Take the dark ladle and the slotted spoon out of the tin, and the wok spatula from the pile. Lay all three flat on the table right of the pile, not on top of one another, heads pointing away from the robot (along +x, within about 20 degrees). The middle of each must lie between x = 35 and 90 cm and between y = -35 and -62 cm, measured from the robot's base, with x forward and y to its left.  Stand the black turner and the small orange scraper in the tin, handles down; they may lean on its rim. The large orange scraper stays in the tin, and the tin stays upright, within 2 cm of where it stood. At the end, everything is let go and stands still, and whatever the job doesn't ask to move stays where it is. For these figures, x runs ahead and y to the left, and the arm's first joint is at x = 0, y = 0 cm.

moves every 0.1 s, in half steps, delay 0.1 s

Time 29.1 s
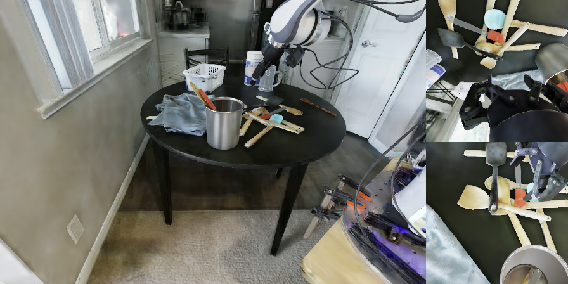C534 R547569463470590531451513414088e621455360

R458466485508486514500
R456466483508488514500
R454466481508486514500
R443464475508484514500
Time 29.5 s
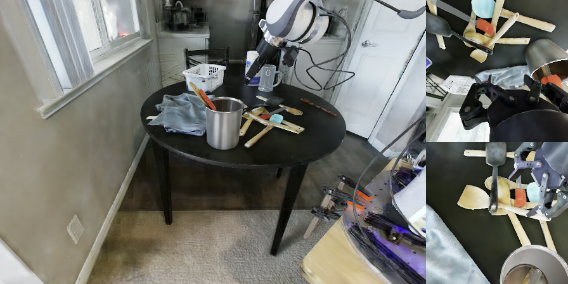C534 R538566455463589528459511410088e622454357

R456468487508488512500
R454468485508488512500
R452468483506486514500
R443466477506484516500
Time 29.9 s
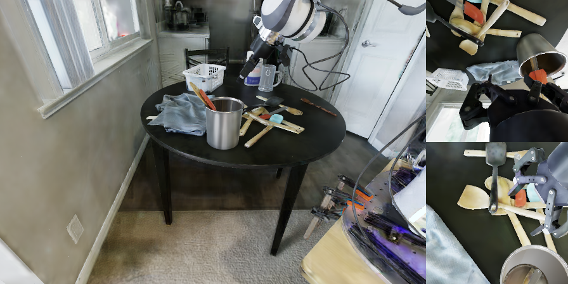C534 R529563447456587524466509406088e622453355

R454468489506488514500
R450466489506488514500
R444464487506488514500
R434462482506486516500
